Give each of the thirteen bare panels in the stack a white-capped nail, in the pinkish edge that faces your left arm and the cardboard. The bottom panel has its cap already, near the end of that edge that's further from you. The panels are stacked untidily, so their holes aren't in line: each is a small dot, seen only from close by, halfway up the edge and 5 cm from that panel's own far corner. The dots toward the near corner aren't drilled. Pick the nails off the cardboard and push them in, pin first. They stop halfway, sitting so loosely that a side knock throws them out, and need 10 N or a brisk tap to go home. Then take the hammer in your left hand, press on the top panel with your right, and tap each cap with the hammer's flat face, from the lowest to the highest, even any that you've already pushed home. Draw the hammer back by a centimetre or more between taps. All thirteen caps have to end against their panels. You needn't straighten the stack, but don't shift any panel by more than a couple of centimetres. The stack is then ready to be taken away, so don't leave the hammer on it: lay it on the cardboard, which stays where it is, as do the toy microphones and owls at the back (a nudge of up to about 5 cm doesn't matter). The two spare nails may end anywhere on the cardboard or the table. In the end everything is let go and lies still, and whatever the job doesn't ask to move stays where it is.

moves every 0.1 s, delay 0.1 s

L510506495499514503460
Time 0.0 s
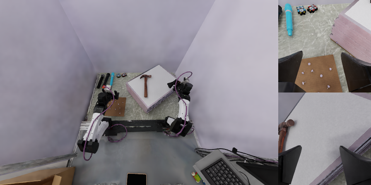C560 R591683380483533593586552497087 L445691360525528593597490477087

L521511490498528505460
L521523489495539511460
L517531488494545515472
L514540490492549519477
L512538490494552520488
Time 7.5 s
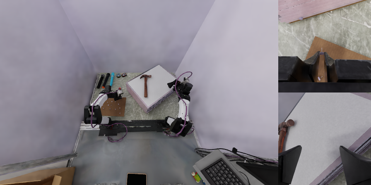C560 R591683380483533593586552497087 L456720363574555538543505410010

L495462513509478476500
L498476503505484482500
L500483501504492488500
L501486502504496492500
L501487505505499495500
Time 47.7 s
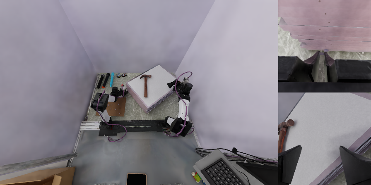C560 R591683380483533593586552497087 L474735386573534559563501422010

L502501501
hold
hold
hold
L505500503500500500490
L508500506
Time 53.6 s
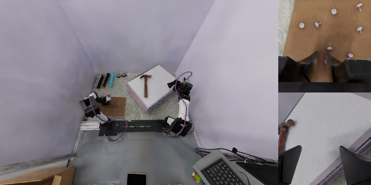C560 R591683380483533593586552497087 L424739348568571519522505403020

L507497491497500496500
L505498494498500497500
L503498497
L502498501
L500498502
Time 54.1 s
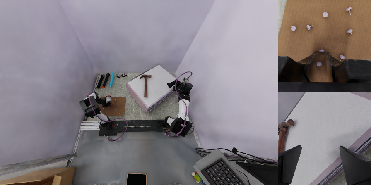C560 R591683380483533593586552497087 L426739345570569516521500402020

L500498503
L499499503
L499499503
L499499502
L499499502
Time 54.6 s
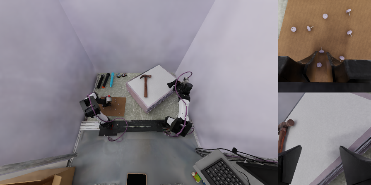C560 R591683380483533593586552497087 L426739345571569516522501402020

L499500502
L499500502
L498500502
L499504502
L500509502
L501511503
L501512502
L502511500
L503508500
L502507499
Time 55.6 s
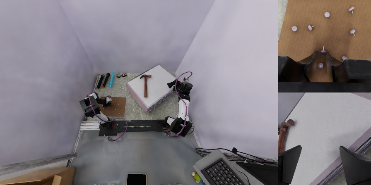C560 R591683380483533593586552497087 L426740346570569517521503402020

L502506499
L502506498
L502506498
L502505498
L501503499
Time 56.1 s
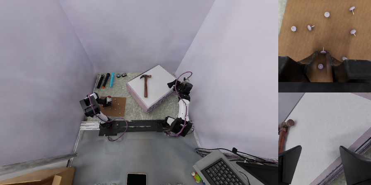C560 R591683380483533593586552497087 L426742346570569517522502402020

hold
hold
L501501500
hold
L501501500500500500494
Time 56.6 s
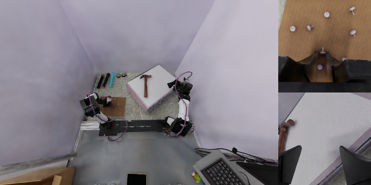C560 R591683380483533593586552497087 L427742346571569517522501403020

L500501500500500500494
L500501500500501500490
L499501501501501501492
L499501501501501501493
L498501501501501501494
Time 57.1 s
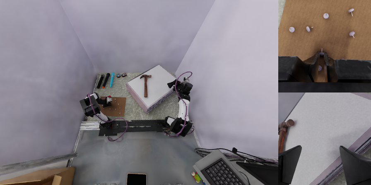C560 R591683380483533593586552497087 L427742345571568517523500403010

L498501501501501501495
L498501501501501501495
L500491500500500500504
L501481498499500500500
L504462516502493497500
L507444533505486494500
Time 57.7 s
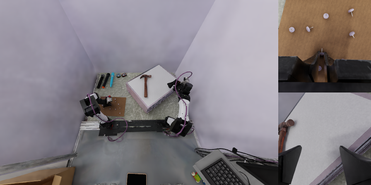C560 R591683380483533593586552497087 L427741345571568516522500403010

L523437549509482490500
L540439554511481485500
L548453547509483482500
L545464542508483481500
L537474535506484482500
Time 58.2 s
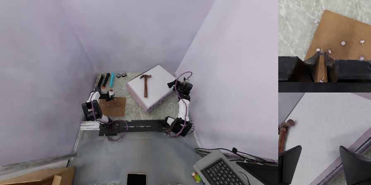C560 R591683380483533593586552497087 L440726362574559534536509407010

L533478532507485484500
L529478533509487486500
L527478533511487487500
L525479534512488487500
L523480534513488488500
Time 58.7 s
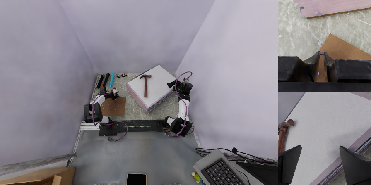C560 R591683380483533593586552497087 L452726368576547545549505413010

L521481535513487489500
L520484536513486490500
L520491535510486490500
L521496534508486490500
L520503526504489493500
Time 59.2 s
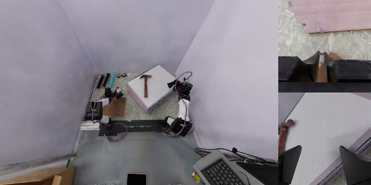C560 R591683380483533593586552497087 L463729375576536554557504418010

L519508517500492496500
L516502517501494497500
L514495521503495498500
L510489524504494498500
L508483526506495498500
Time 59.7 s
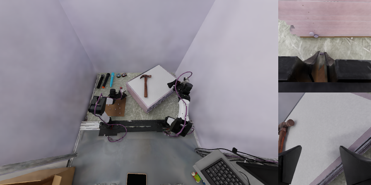C560 R591683380483533593586552497087 L471737376576538553558497419010

L506478527508495498500
L504477526508495498500
L502479523507495498500
L501480521507496498500
L500480521507496498500
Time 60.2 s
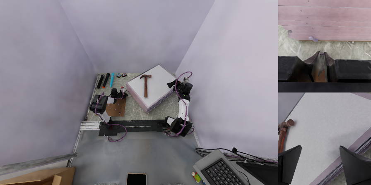C560 R591683380483533593586552497087 L473737378575538554559498420010

L500480520507496498500
L500479519507496498500
L500479519507496498500
L500479519507496498500
L500481517507497499500
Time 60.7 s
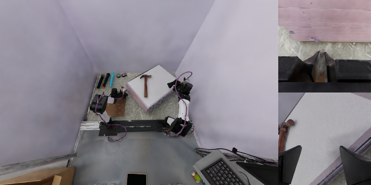C560 R591683380483533593586552497087 L473735380574536556561499420010

L500486511505498499500
L499492505
L499496501
L500497500
L500497500
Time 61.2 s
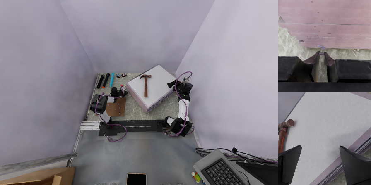C560 R591683380483533593586552497087 L473733383573534559562501422010

L500497500
L500497500
L500498499
hold
hold
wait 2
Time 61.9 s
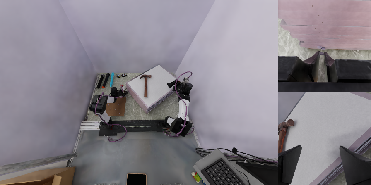C560 R591683380483533593586552497087 L473732383574533559562502422010

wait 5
L501500500
L503500501
L503500501
L503500501
L502500502
L501500503
L501500503
L500500502
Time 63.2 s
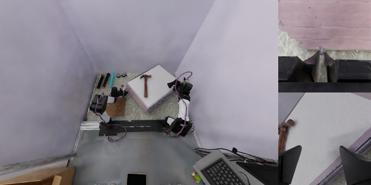C560 R591683380483533593586552497087 L474731384574533559562502421010

L500502500
L500504499
L500504499
L500503499
L500503499
L500503499
L500503499
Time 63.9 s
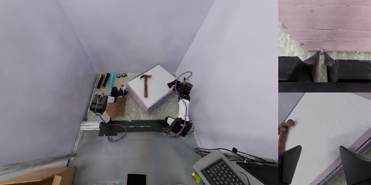C560 R591683380483533593586552497087 L474731384574533559562502422010

L500502500
hold
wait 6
L501500501
L502500501
L502500501
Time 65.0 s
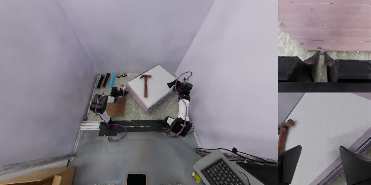C560 R591683380483533593586552497087 L474732384574533559562502422010

L502500501
hold
hold
hold
hold
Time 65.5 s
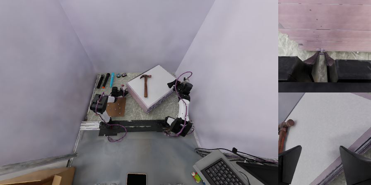C560 R591683380483533593586552497087 L474732384574534559562501422010

hold
hold
L500499501
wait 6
L502499502
L505498504
L504498504
L503499502
hold
hold
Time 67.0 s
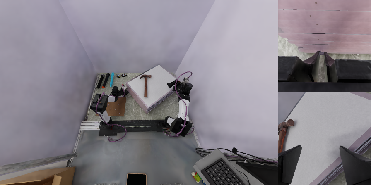C560 R591683380483533593586552497087 L476732385574534559562501421010

hold
L504500503500500500490
L507501506
L510500508
L512500510
L511500509
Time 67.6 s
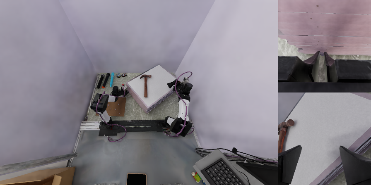C560 R591683380483533593586552497087 L477732386574534558562500421010

L508500506
L508500506
L508500507
L508500506
L508500507
L508500507
L508500507
L508500507
L508500507
L508500507
L508500506
L508500507
L504500503502500501504
L500500500
L497499496502501501500
L494498492502502501500
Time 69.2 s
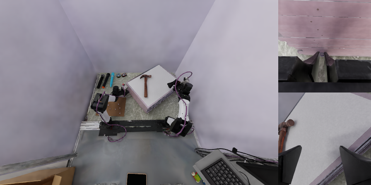C560 R591683380483533593586552497087 L477732386574534558562500421010

L481499485500499503500
L468500478498496506500
L459498469494493510500
L452496464490489513500
L455500462486487516500
L455513456480486519500
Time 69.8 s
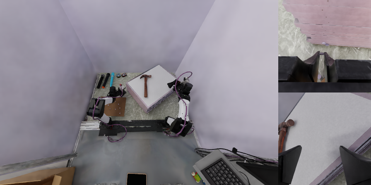C560 R591683380483533593586552497087 L466724381566539565569505427010

L453529450475484519500
L451538448473484519500
L462538459479488515500
L473537470485492510500
L484538477489496506500
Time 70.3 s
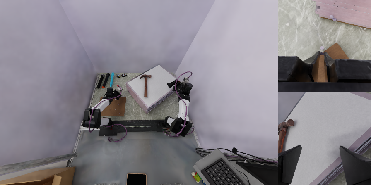C560 R591683380483533593586552497087 L454729371547561564579504439010

L489539480492499504500
L492536482492500503500
L493531484494500503500
L494520489496500502500
L495515492
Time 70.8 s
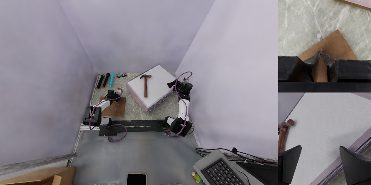C560 R591683380483533593586552497087 L452739366544567559580501440010

L495511493
L495510492
L495510492499501502519
L495510491499500502519
L496509492499500502516
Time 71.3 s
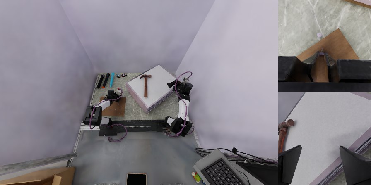C560 R591683380483533593586552497087 L451740365544568559580501440027

L497505496
L499500500
L499498501
hold
L500494498499500500500
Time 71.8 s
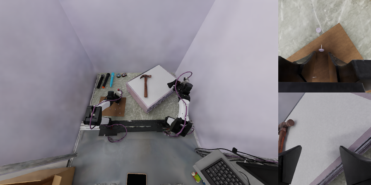C560 R591683380483533593586552497087 L451742364543569559580502440028

L500488497
L499475495499501499500
L498464494
L496463503504501499500
L496469510508500498500
L501497504502501498494
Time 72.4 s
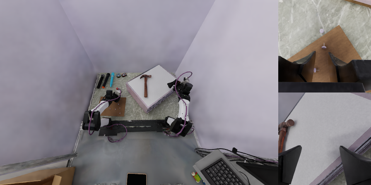C560 R591683380483533593586552497087 L448732365541566563581506441028

L506518498497502499494
L509523495495503499494
L508525492493503499500
L507513495496502499500
L507504499
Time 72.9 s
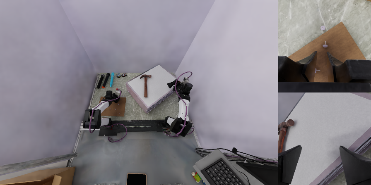C560 R591683380483533593586552497087 L448738363541569560581503441022

L507501499
L506502498
L505502498
L505502498
L505502498
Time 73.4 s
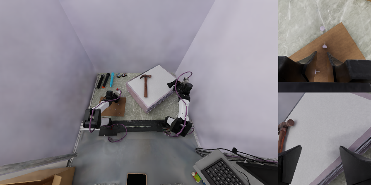C560 R591683380483533593586552497087 L449738363541568560580503441022

L504502498
L502502499
L501501499
hold
hold
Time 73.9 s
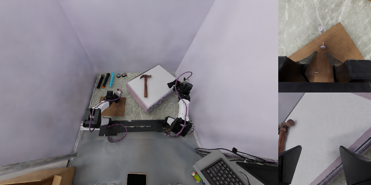C560 R591683380483533593586552497087 L449739363542569559580503440022

hold
L505504504
L508509508
L508510509
L505508508
L501501508
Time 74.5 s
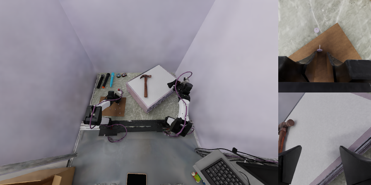C560 R591683380483533593586552497087 L452742364544569557579500439022

L499500505
L498500503
L497500502
L497501502
L497501502
L497501501
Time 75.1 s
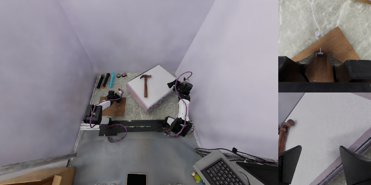C560 R591683380483533593586552497087 L452742365544568558579501439022

L498501501
hold
hold
hold
hold
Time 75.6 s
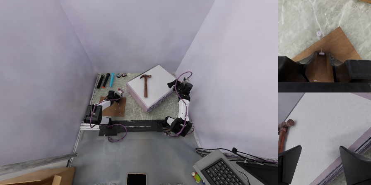C560 R591683380483533593586552497087 L452742366543568559580502440022

L499500499
hold
L499500498499500500494
L499500498499500500494
L499500498499500500489
L499500498499500500491
L499500498499500500492
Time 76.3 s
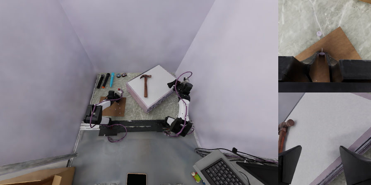C560 R591683380483533593586552497087 L452742366543568559580502440010

L500500498499500500494
L500500498499500500495
L500500498499500500495
L499493497498500500504
L500486496
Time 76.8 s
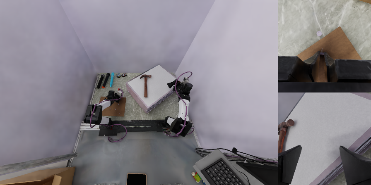C560 R591683380483533593586552497087 L452742366542569559580502440010

L509460509507505496500
L519434527518509491500
L527430540527513486500
L533439542531517483500
L533462534528518483500
